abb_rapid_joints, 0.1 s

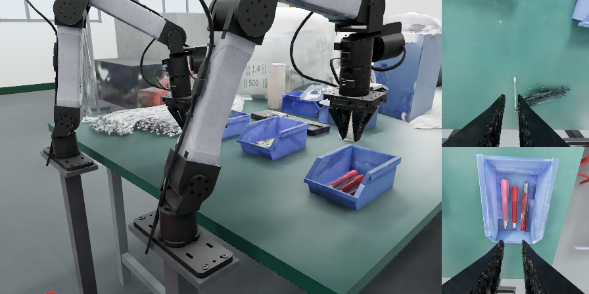R joints -13 111 100 -73 -2 -15, 382 -346 140, 11 0 -99, 2 -100 0, 28. L joints -29 99 71 -56 0 -38, 285 98 82, 8 -6 -99, 14 -99 7, 21. Camera -289 -683 357, 63 70 -33, 74 -67 0
T_ROB_R: MoveAbsJ [-13.5,110.6,99.6,-72.5,-1.6,-15.2], vmax, fine, tool0;
T_ROB_R: g_MoveTo 27.6;
T_ROB_L: MoveAbsJ [-29.4,98.5,70.8,-56.4,0.5,-38.4], vmax, fine, tool0;
T_ROB_L: g_MoveTo 21.0;

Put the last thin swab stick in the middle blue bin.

T_ROB_R: MoveAbsJ [-13.5,111.5,100.1,-73.0,-1.3,-15.2], vmax, fine, tool0;
T_ROB_R: g_MoveTo 28.6;
T_ROB_L: MoveAbsJ [-32.8,97.3,69.1,-57.6,-1.8,-43.5], vmax, fine, tool0;
T_ROB_L: g_MoveTo 21.7;
